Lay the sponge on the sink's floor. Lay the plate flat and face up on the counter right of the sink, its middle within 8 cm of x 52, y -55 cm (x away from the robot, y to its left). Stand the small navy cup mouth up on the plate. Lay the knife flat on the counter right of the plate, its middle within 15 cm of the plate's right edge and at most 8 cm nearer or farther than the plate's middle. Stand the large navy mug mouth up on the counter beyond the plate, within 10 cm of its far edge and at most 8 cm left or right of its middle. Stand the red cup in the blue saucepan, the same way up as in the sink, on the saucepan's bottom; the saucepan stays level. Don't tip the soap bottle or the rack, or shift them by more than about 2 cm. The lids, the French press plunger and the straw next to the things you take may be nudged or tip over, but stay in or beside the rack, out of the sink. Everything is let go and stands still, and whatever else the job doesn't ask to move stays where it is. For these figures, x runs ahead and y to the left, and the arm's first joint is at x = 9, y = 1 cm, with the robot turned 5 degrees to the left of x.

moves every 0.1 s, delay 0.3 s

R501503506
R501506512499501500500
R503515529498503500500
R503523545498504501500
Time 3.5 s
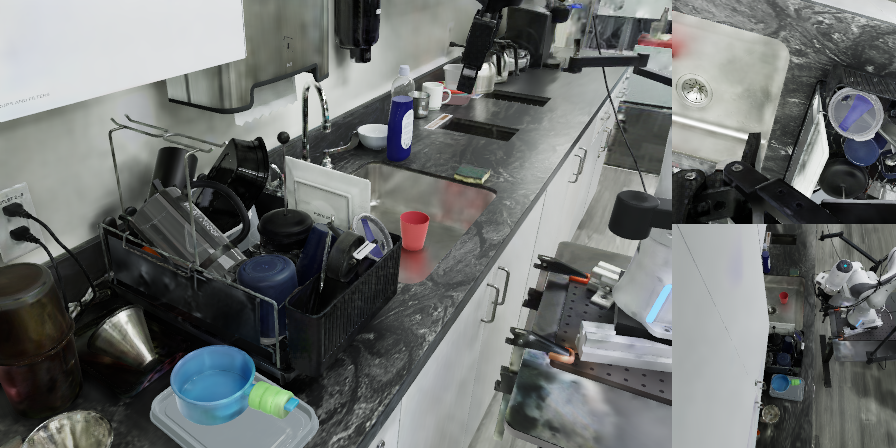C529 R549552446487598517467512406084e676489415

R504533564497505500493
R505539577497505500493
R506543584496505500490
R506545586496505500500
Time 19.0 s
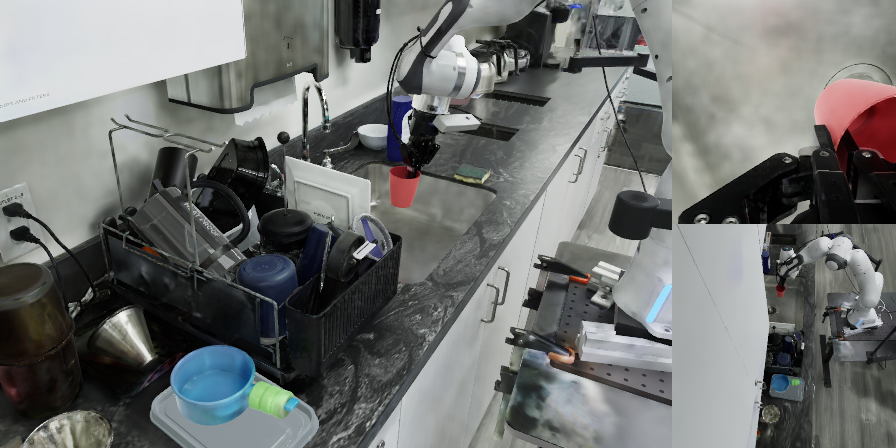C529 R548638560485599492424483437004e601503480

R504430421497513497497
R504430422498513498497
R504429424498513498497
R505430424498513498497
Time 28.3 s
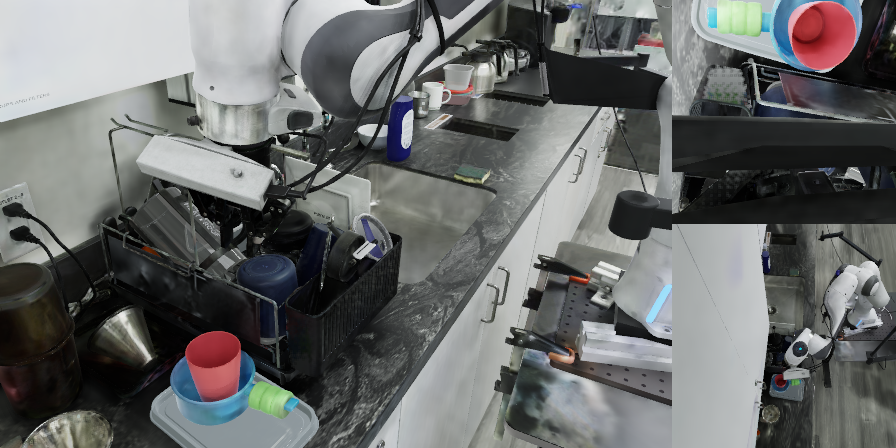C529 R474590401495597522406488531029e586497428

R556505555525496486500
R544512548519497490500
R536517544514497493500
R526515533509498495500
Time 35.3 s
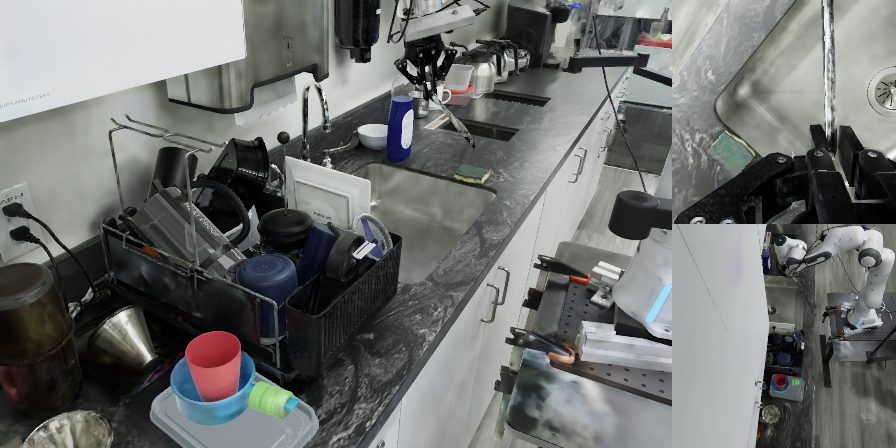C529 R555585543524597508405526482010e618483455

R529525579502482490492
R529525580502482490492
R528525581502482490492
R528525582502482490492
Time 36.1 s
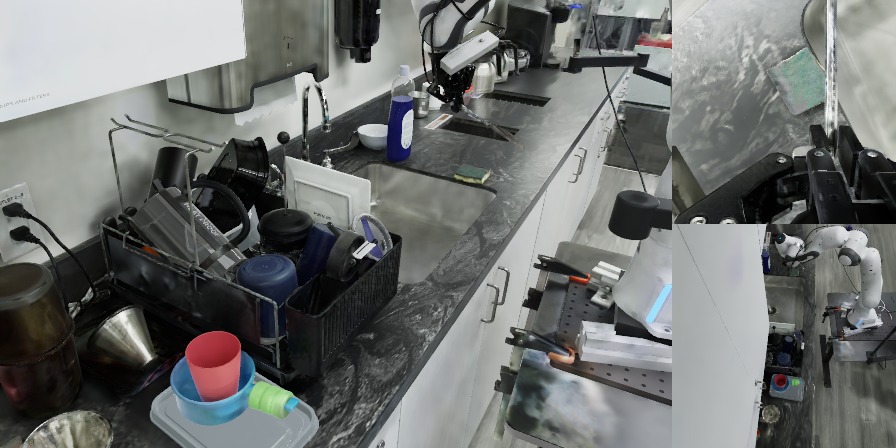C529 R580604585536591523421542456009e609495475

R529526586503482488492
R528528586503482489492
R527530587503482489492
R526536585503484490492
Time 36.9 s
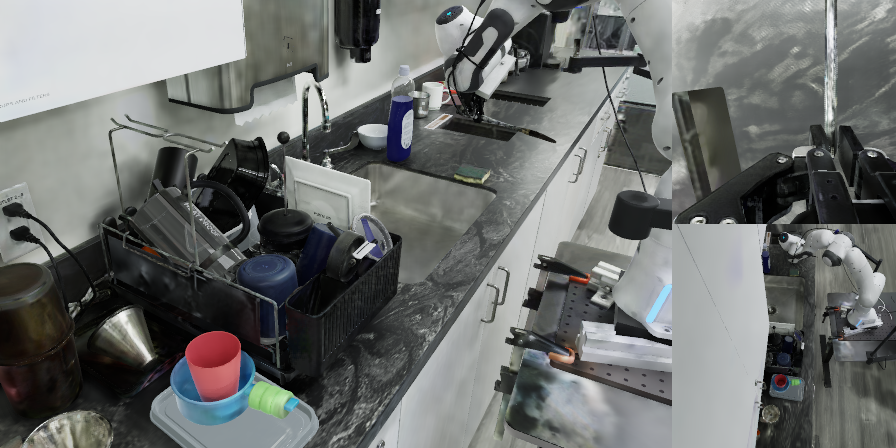C529 R604624624541583537443555439009e608518498

R503543554503493496492
R495530542502494498492
R490519533501495499492
R487507524501496499492
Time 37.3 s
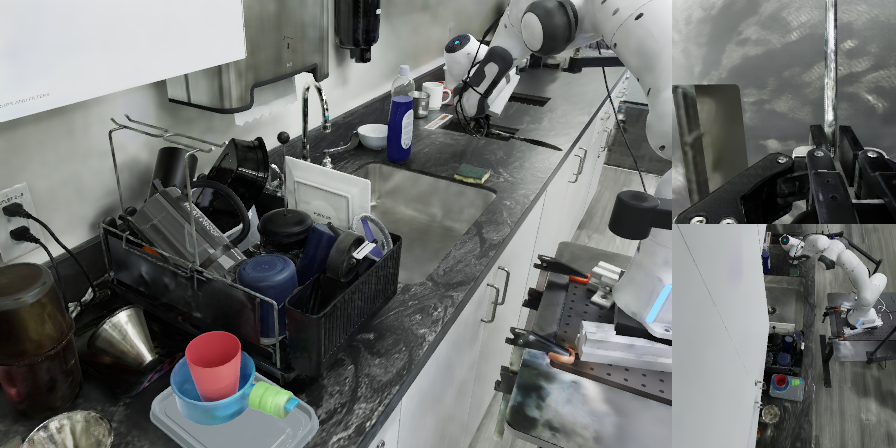C529 R615642641543580542451560436009e611539509

R486499517500497499492
R486495511
R487494508
R488495506
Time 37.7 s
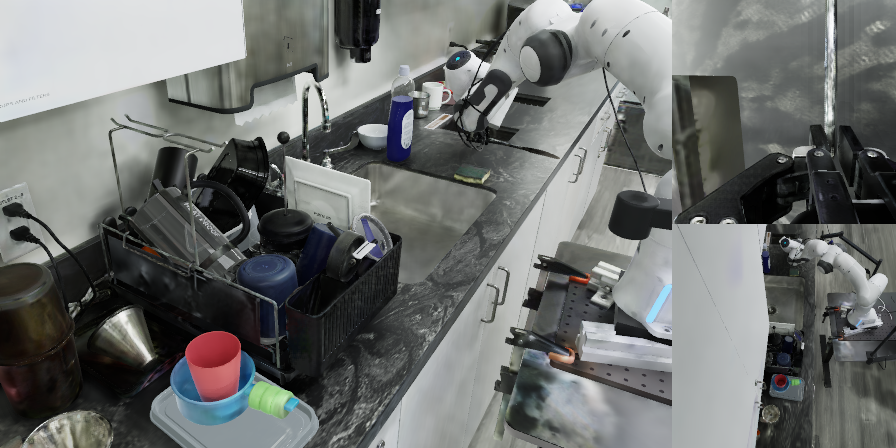C529 R616648647542579545453561436009e614550512

R489496504
R490495505
R491492507
R493490507
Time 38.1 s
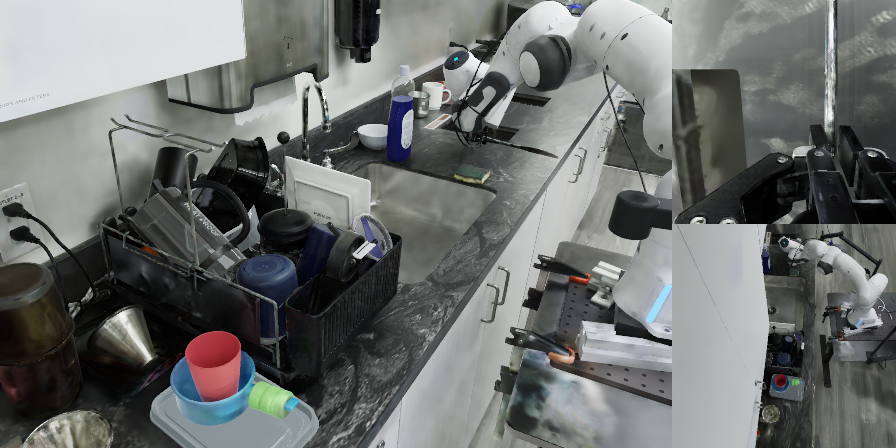C529 R615649648543579544454561435009e614553513

R495491506
R498494503
R499498501
hold
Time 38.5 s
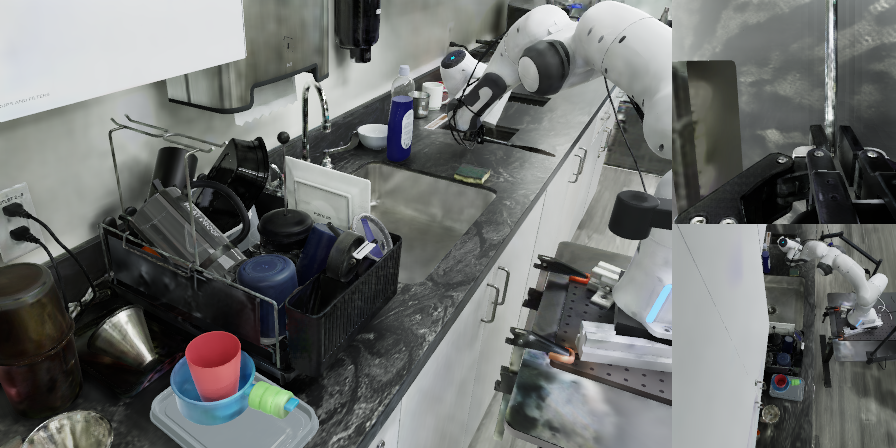C529 R613647649542579544455561435009e614555513

hold
hold
R501504499
R501507499
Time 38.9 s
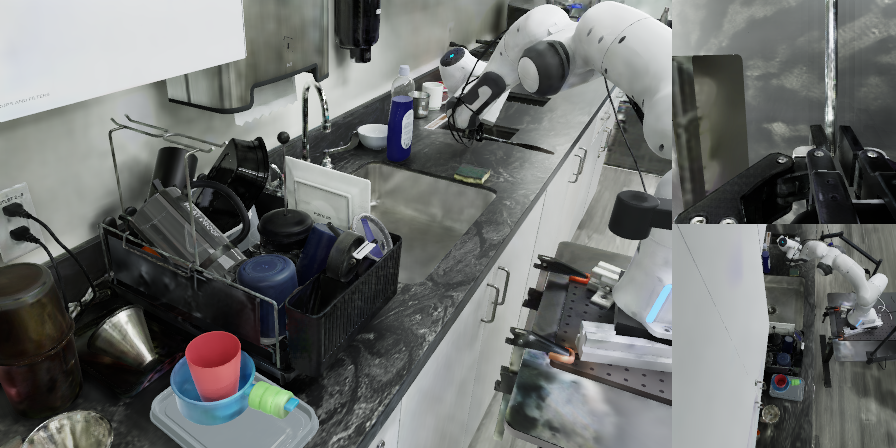C529 R612647650542579545455561435009e614555513

R501512500
R500516500
R500516501
R500514502
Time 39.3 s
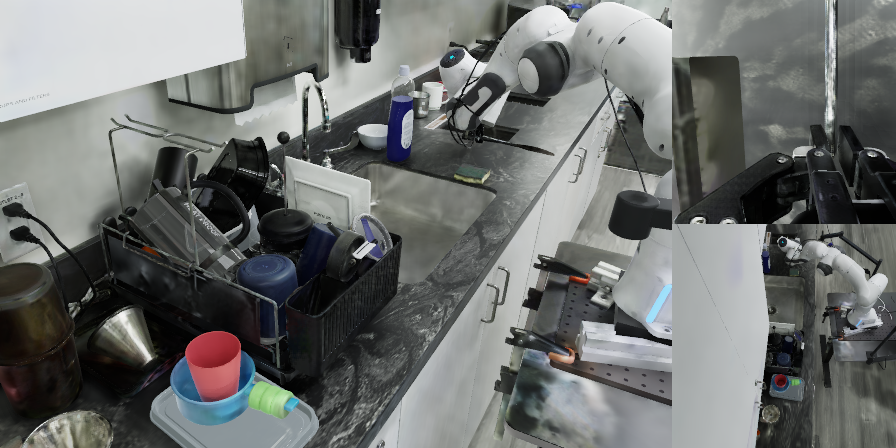C529 R612648649542579544455561434009e614556513

R500508503
R499503504
R499500504502500501514
R499499503502501501514
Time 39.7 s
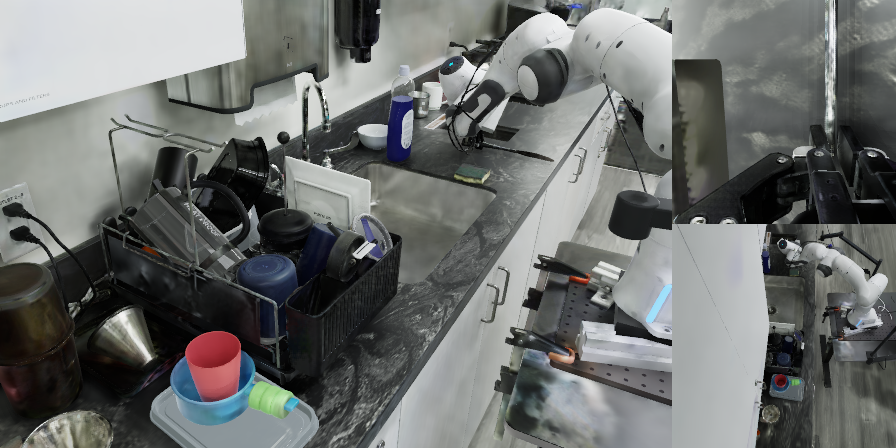C529 R613653649543579544456560434009e614559513

R500499503502501501513
R500499502
hold
hold
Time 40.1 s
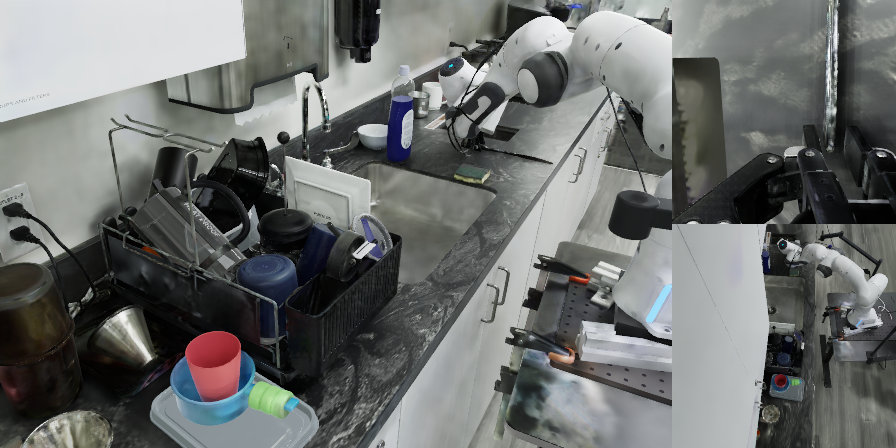C529 R612653649542579544455561434021e614560513

hold
hold
hold
hold
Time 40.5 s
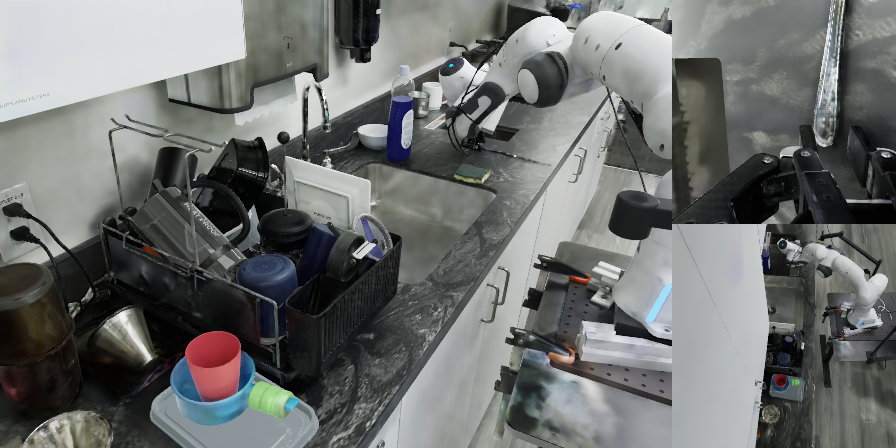C529 R613653649542579544455561435023e614560513

hold
hold
hold
hold
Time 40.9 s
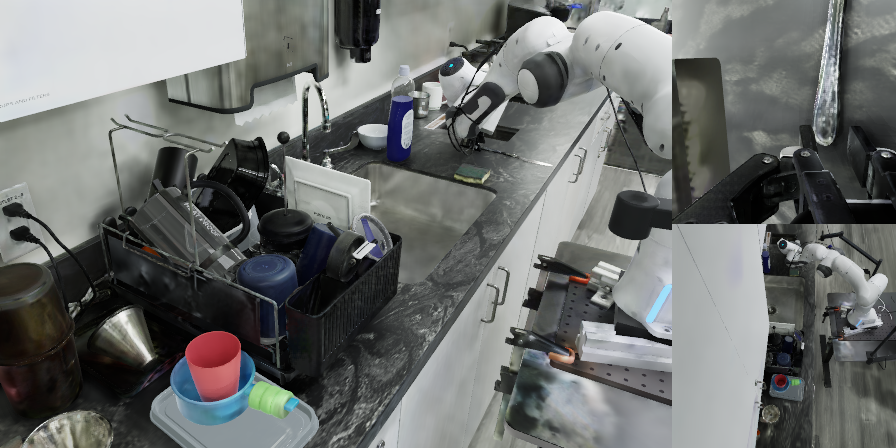C529 R612653650542579545454561435023e614560513

hold
R498496497
R496492494
R490483486498500500500
R486473477497500500500
R483471463492500501510
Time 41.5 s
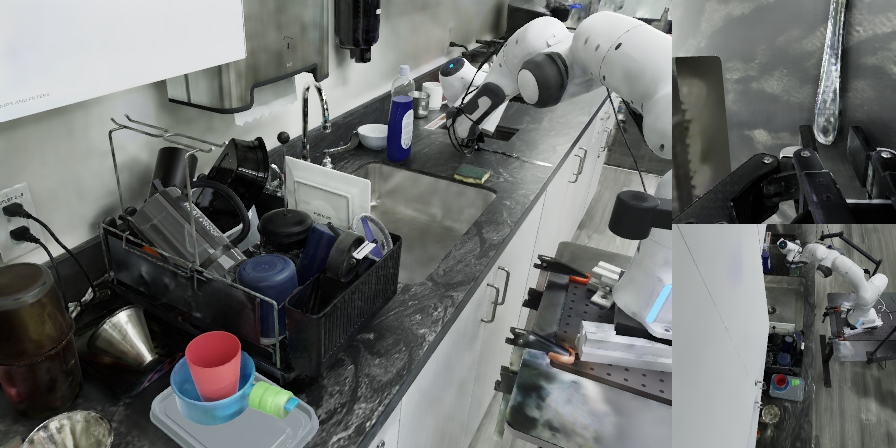C529 R612653650541579546454561436023e614559513

R482472451487500503510
R481478434480500506521
R479484419473499509514
R477486407469498510527
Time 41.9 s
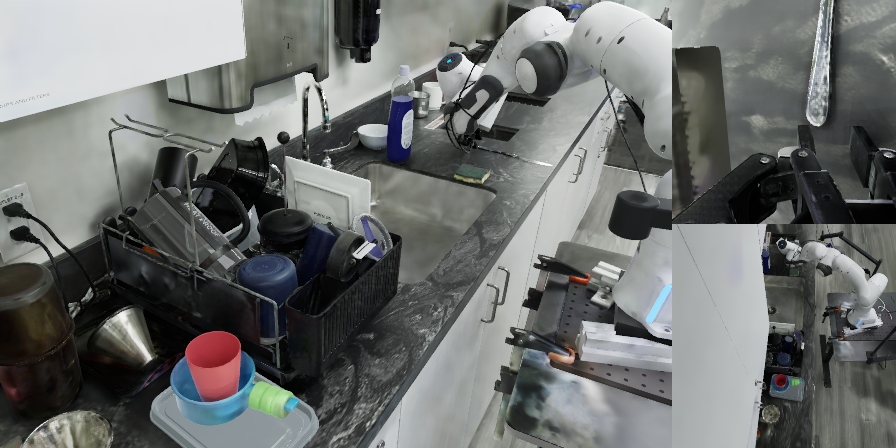C529 R607648646540580544454559434033e612551511

R475485402467497512517
R476484404467496512527
R477484407468496512520
R480484419473495511519
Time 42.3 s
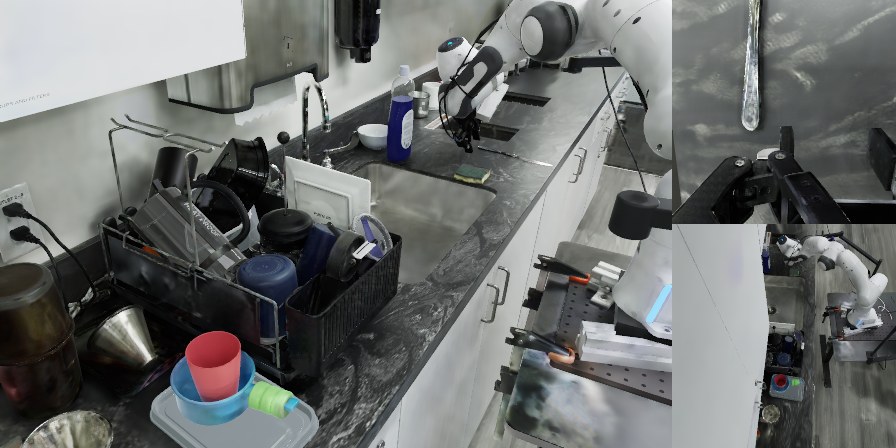C529 R601646627533592524448538424054e612536509

R482486429477495509510
R487487445482496507510
R489488456486496505500
R492489468490496504500
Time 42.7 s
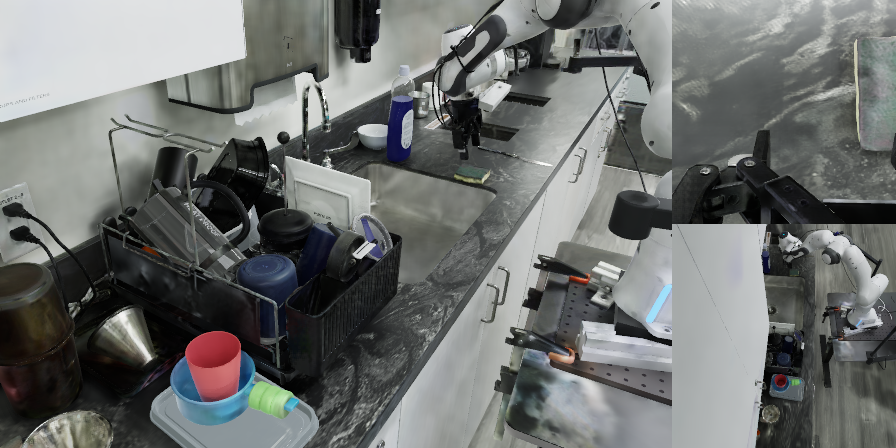C529 R595645607522597500446512417081e615526506

R494489476493496503500
R495489480494497503500
R496489482495497502500
R496489483495497502500
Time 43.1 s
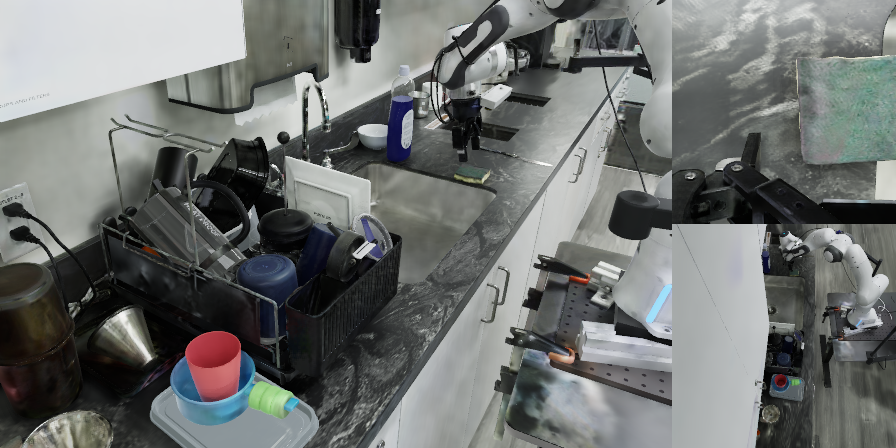C529 R594644601519598493446504416084e617523505

R496488484495497502500
R496489486496497502500
R498492491498498501500
R500496495
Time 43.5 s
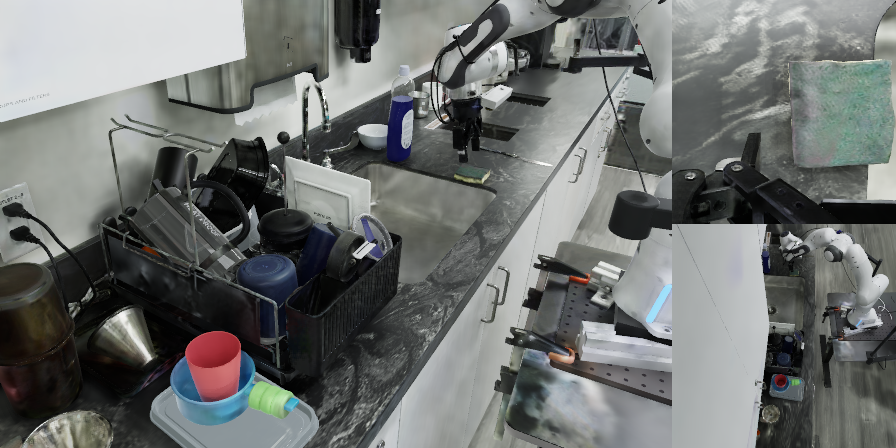C529 R593644598519598491447502415084e617522505

R501500498
R500502500
R500503501
R499502502
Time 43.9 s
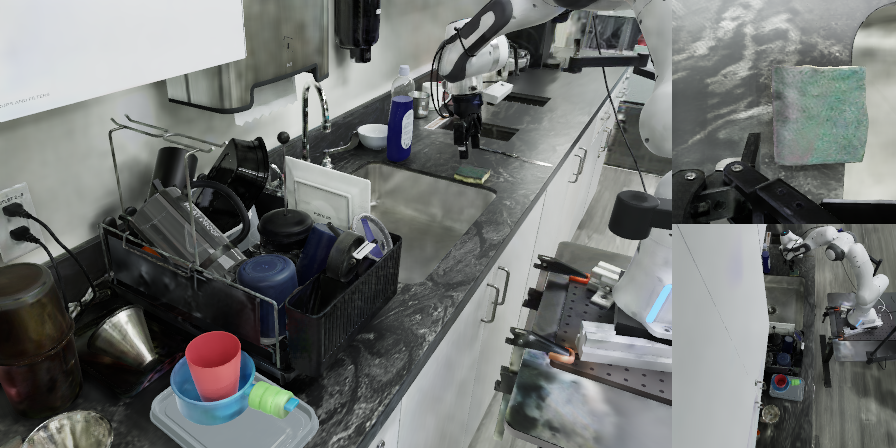C529 R593641596518598489449500414084e618520504

R499502503
R499502503
R499502503
R499502503
R499502503
R499502503
R500506503
R500510503500499500500
R502522503500497500500
R504532503501496500500
R506538503501496500500
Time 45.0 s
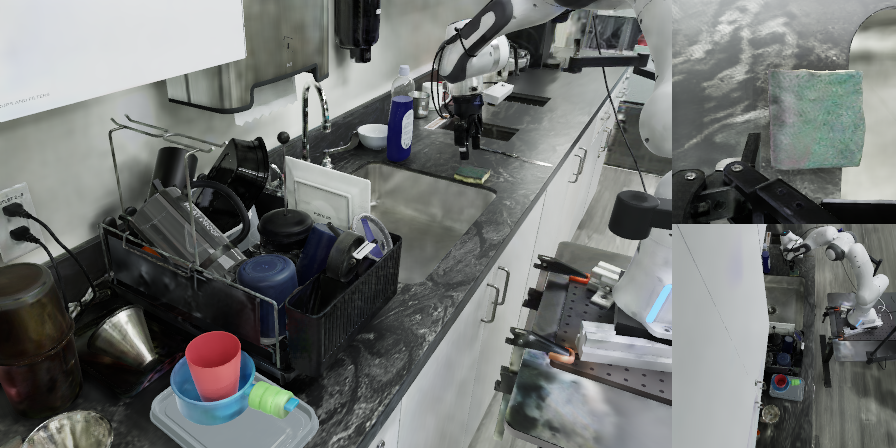C529 R593642595518598488449499414084e618520504

R508540502501496500500
R508531502501497499500
R507522503502498499500
R505511505502498499500
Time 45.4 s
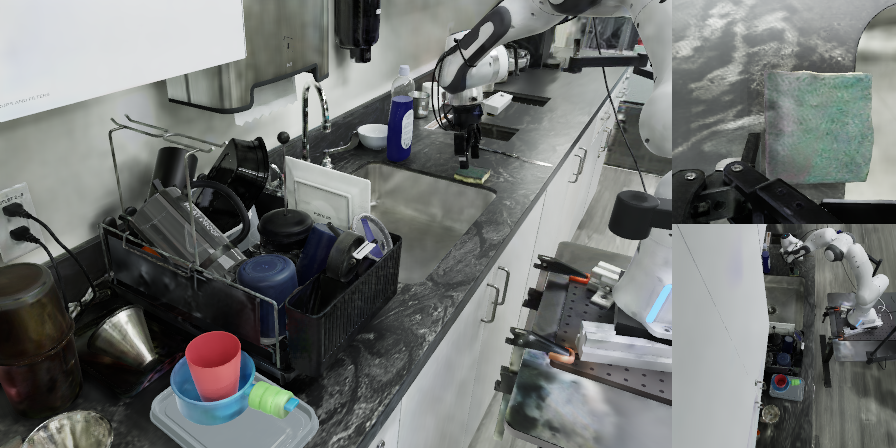C529 R594651594517598488450498413084e618523505

R504504505502498499500
R504501505502498498500
R504501505502498498500
R504501505502498498500
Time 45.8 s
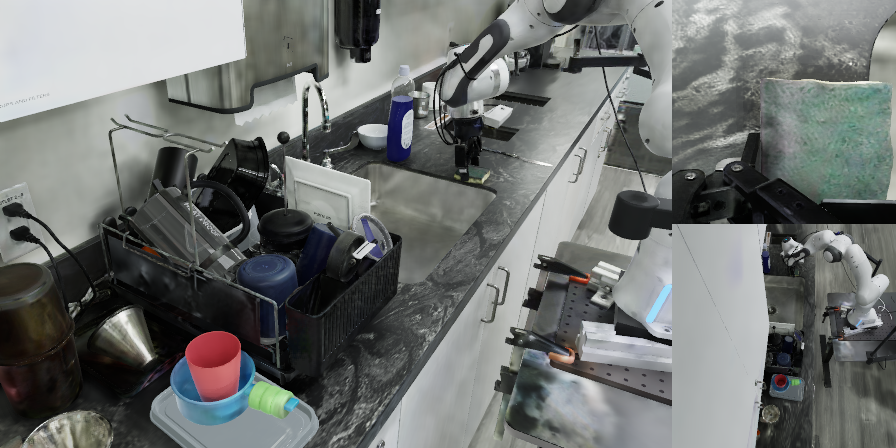C529 R594656594517598488451498413084e618526507

R504501505502498498500
R504501504501498498500
R503501503
R502501502
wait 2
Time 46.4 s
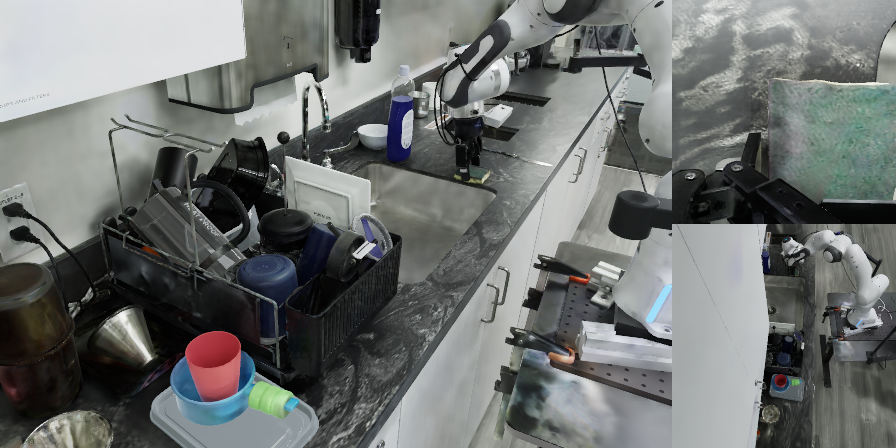C529 R595656595518598489452499412084e618526507

hold
hold
hold
hold
hold
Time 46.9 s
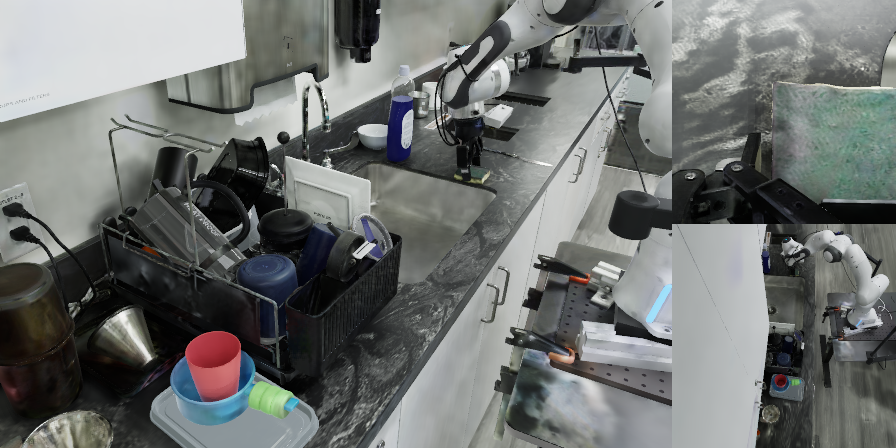C529 R596656595518598489452499412084e618527507

hold
R500500499500500500460
R500500499500500500460
R500500499500500500460
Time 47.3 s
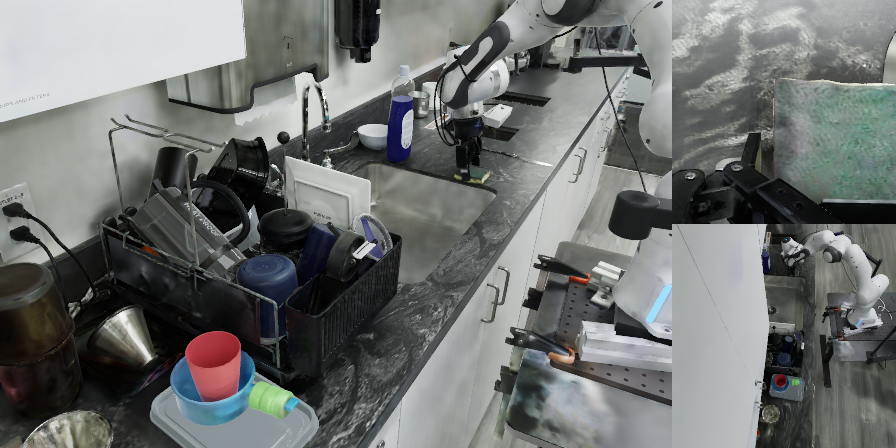C529 R595656595518598490452500412084e618527507

R500500499500500500460
R500500499500500500460
R500500499500500500460
R500500499500500500460
